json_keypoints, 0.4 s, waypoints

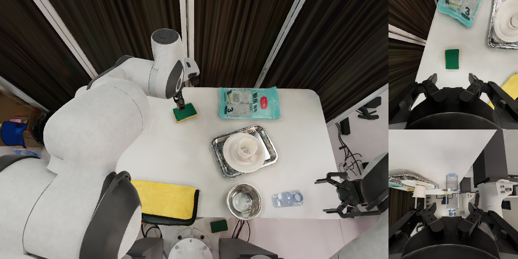R 265 -447 135, -9 94 -34, -100 -10 0, 85. L 629 65 158, 2 -2 -100, -92 -38 -1, 85. Camera 189 -5 896, 39 0 -92, 1 -100 1
{"right": {"points": [276.1, -559.2, 175.9, 317.3, -441.9, 134.9, 213.0, -452.0, 135.0]}, "left": {"points": [627.5, 66.9, 278.4, 581.1, 44.5, 158.0, 677.9, 84.6, 158.8]}}

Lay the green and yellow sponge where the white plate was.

{"right": {"points": [276.0, -559.2, 176.0, 317.3, -441.9, 134.9, 212.8, -452.0, 135.0]}, "left": {"points": [626.3, 67.8, 274.0, 577.9, 47.2, 154.0, 674.6, 88.3, 154.0]}}
